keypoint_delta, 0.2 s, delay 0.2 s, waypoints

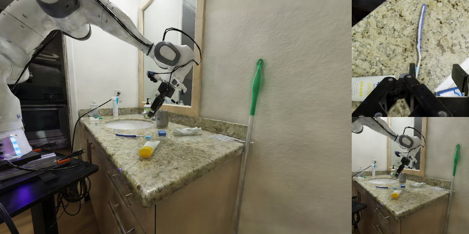R -117 85 629, -52 86 2, 4 0 100, 51. Camera 201, 0 15 99, 100 -3 0

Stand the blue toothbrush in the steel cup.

R498498503495498505495498496
